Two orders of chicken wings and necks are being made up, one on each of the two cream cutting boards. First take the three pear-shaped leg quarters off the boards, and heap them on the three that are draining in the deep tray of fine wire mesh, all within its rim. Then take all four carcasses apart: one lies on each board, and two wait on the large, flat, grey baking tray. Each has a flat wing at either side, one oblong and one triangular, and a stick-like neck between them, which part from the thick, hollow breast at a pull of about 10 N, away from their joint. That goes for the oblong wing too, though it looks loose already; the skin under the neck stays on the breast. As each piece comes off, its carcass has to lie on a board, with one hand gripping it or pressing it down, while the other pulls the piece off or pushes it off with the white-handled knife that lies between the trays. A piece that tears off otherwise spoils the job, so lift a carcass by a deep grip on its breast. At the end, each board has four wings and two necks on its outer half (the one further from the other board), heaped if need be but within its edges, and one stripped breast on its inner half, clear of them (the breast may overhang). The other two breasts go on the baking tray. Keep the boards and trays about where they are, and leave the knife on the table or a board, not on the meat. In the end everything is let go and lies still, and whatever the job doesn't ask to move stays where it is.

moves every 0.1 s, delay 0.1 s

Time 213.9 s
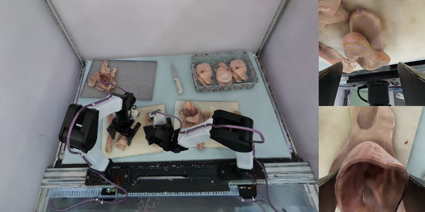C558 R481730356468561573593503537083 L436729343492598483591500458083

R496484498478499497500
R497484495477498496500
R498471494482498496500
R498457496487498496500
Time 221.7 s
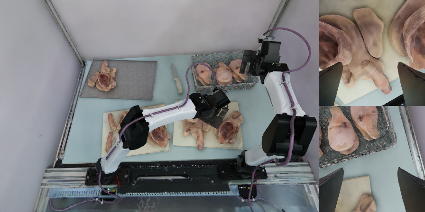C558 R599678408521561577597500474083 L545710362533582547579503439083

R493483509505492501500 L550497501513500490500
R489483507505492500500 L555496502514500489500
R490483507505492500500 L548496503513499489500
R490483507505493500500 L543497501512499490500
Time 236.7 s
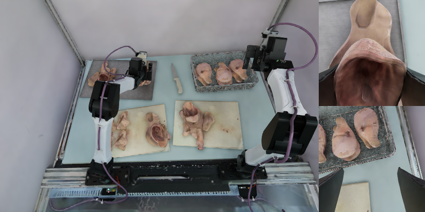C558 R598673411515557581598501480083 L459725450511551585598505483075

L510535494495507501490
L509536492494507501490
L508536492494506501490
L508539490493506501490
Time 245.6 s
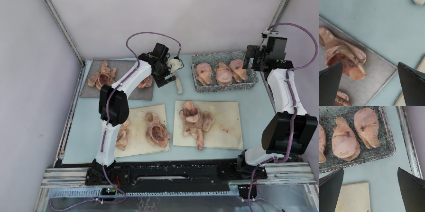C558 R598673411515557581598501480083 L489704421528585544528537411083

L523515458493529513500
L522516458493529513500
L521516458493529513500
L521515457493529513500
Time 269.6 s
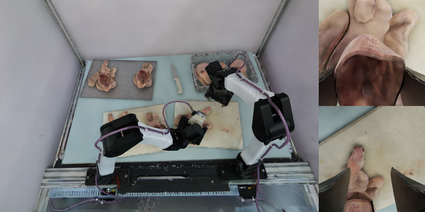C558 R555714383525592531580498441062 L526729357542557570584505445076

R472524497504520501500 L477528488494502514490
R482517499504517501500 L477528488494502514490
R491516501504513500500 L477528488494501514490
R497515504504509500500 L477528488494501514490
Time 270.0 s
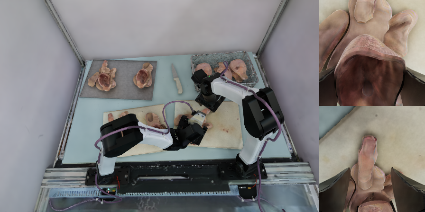C558 R547720381528592528573498431062 L526729357542557570584505445076

R499517504504506499500 L477528488494502514490
R499513503503504499500 L477528488494502514490
R499511504503503500500 L477528488494502514490
R500508505503502500500 L477528488494501514490
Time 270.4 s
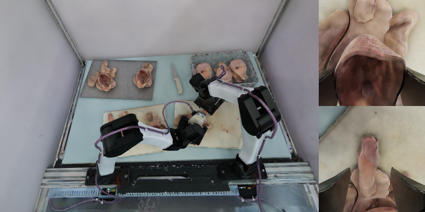C558 R546726380530591527569499428062 L526729357542557570584505445076

R501509504503502500500 L477528488494501514490
R502509504 L477528488494502514490
R502509504 L477528488494502514490
R501509504 L477528488494502514490
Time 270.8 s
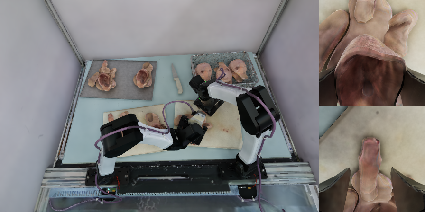C558 R546729381530591528569500427062 L526729357542557570584505445076

R502508504 L477528488494502514490
R502505503 L477528488494502514490
R502502503 L477528488494501514490
R502500503 L477528488494501514490
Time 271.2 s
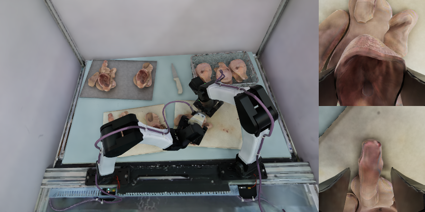C558 R545731381529591528568501427062 L526729357542557570584505445076

R502500502 L477528488494501514490
R503499502 L477528488494502514490
R503500501 L477528488494502514490
R502500501 L477528488494502514490
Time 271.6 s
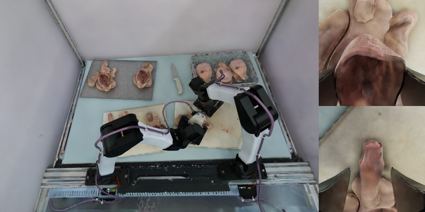C558 R546731381530591529568501427062 L526729357542557570584505445076

L477528488494502514490
L477528488494502514490
L477528488494502514490
L477528488494501514490
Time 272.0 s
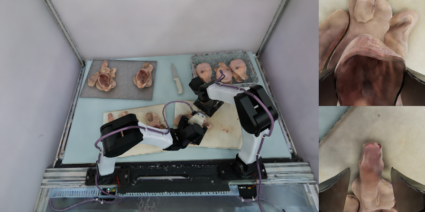C558 R546731381530591529568501426062 L526729357542557570584505445076

R500500500499500500460 L477528488494501514490
R500500500499500500460 L477528488494501514490
R500500500499500500461 L477528488494502514490
R499499500500499500480 L477528488494502514490
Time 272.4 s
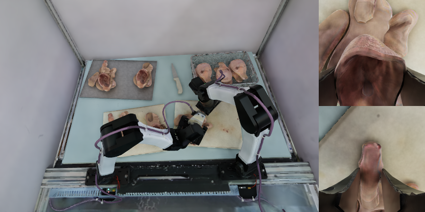C558 R546731381531591529568501426031 L526729357542557570584505445076

R499499500500499500481 L477528488494502514490
R499499500500499500481 L477528488494502514490
R510494514506502496490 L475529487494502515490
R520488527512505492490 L473531485493502516490
R533480541519509487490 L468536483492502519490
R546472555525512482490 L463541480491503522490
R568458571536519474490 L460543478491503523490
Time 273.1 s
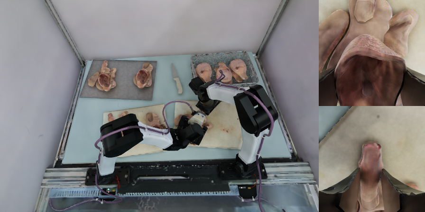C558 R547731382532590530567501426031 L526729357542557570584505445076

R587444584545525468490 L457544478491503524490
R554455555531516479490 L471531487493501517490
R517470526516505490490 L485518495496500509490
R497481511507499497490 L484519495496500509490
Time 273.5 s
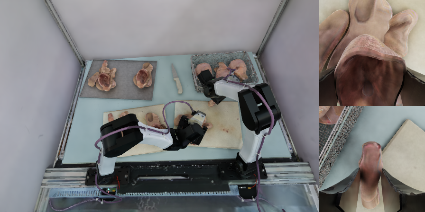C558 R567723399558568545553510416031 L526729357542557570584505445076

R493486507504498500490 L484520493496501510490
R495486507504499500490 L484520492495501510490
R497486507504499500490 L484520492495501510490
R497486507504499500490 L485520492495501510490
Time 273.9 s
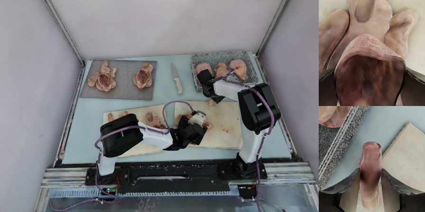C558 R566722400558567546554511416031 L526729357542557570584505445076

R498487506504499500490 L484520492495501510490
R498487506503499500490 L485520492495501510490
R498489505503499499490 L484520492495501510490
R499490503 L484520492495501510490
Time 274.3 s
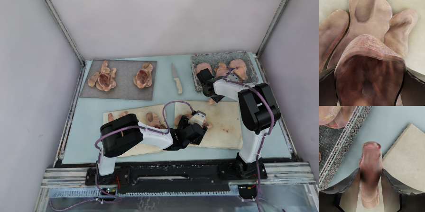C558 R566721401558567547554512417031 L526729357542557570584505445076

R500493501 L485520492495501510490
R501495500 L485520492495501510490
R502497500 L485520492495501510490
L485520492495501510490
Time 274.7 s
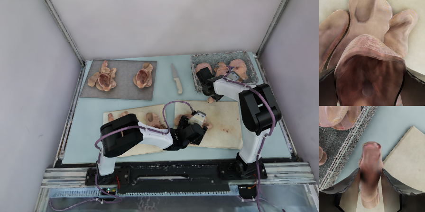C558 R565719402558565549555513417031 L526729357542557570584505445076

L484520492495501510490
R501502499 L485520492495501509490
R501502499 L485520492495501509490
R501502499 L484520492495501510490
R501502499 L484521492495501510490
R501502499 L484520492496501510490
R501502499 L484520492496501510490
L485520492495501510490
L485520492495501510490
L485520492495501510490
L485520492495501509490
L484520492495501510490
R503504493497507505490 L485520492495501510490
R507507488494513509490 L485520492495501510490
R509509483492519513490 L485520492495501510490
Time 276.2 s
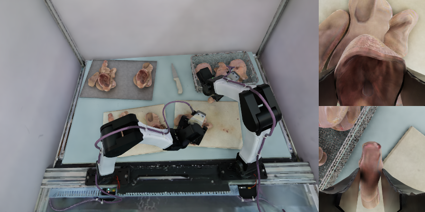C558 R566719401559566548553513416031 L526729357542557570584505446076

R509510482490522517490 L484520492495501510490
R508515480488524519490 L485520492495501510490
R506520475486524520490 L485520492495501510490
R504523473485524520490 L485520492495501510490
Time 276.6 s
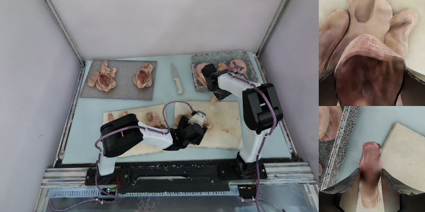C558 R570718398558574534535515407031 L526729357542557570584505446076

R502523472485524520490 L485520492495501510490
R500523475485524520490 L485520492495501509490
R498523477485524520490 L485520492495501509490
R496524481487518516490 L485520492495501510490
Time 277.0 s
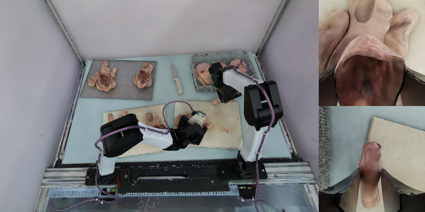C558 R573722393552584515512510401031 L526729357542557570584505446076

R494523484490512512490 L484520492495501510490
R492520487492507509490 L484520492495501510490
R492519489494505507490 L484520492495501510490
R494521488493504506490 L484520492495501510490
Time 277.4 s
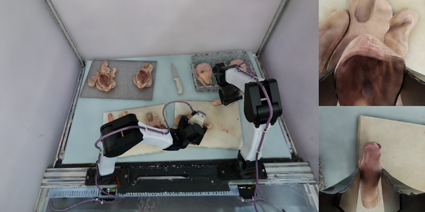C558 R573725391546589506502506400031 L526729357542557570584505446076

R496524488494504505490 L484520492495501510490
R496524489494504505490 L484520492495501510490
R496521491494504505490 L484520492495501510490
R496517492495504505490 L484520492495501510490
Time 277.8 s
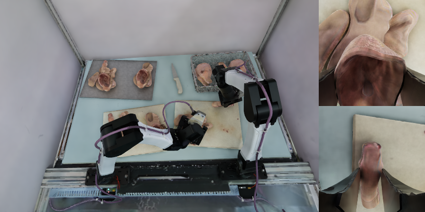C558 R573728390546589505502505400031 L526729357542557570584505446076

R496515493495503505490 L484520492495501510490
R496514492495503505490 L485520492495501510490
R496513491494503505490 L484520492495501510490
R495513491494503504490 L484520492495501510490
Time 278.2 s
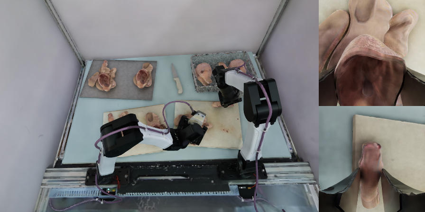C558 R573729390545589506501506400031 L526729357542557570584505446076

R496512491494503504490 L484520492495501510490
R497508493496502503528 L484520492495501510490
R498503494497501502528 L484520492495501510490
R500499496498501500524 L484520492495501510490
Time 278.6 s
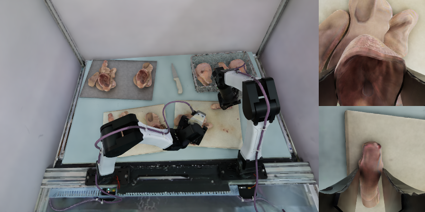C558 R572732389542591501499502400057 L526729357542557570584505446076

R500499496 L484520492495501510490
R501499498 L484520492495501510490
L484520492495501510490
L484520492495501510490
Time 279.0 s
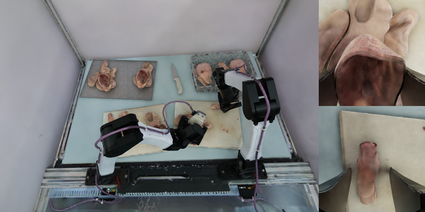C558 R572732387542591499498500400058 L526729357542557570584505446076

R500499502 L484520492495501510490
R500499502 L484520492495501510490
R500499502 L484520492495501510490
R500499502 L484520492495501510490
R500499502 L484520492495501510490
R500499502 L484520492495501510490
R500499502 L484520492495501510490
R500499502 L484520492495501510490
R501499502 L484520492495501510490
R501499502 L484520492495501510490
L484520492495501510490
L484520492495501510490
L484520492495501510490
L484520492495501510490
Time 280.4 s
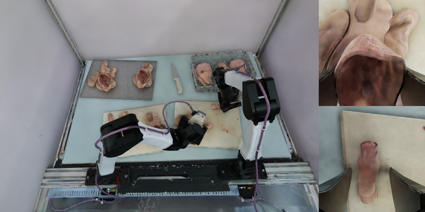C558 R572732388542591499498500400058 L526729357542557570584505446076

L484520492495501510490
R501485500 L479524492495500512490
R500470499 L474527492495500515490
R500467499 L472528492495500515490
R500474497 L473528492495500515490
R501482494 L473528492495500515490
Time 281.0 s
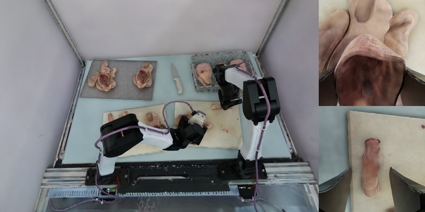C558 R572727389542591499498500400058 L526729357542557570584505446076

R490486483500500508500 L473528492495500515490
R479487475502500515500 L473528492495500515490
R476487473503500517500 L473528492495500515490
R468490468503500522500 L473528492495500515490
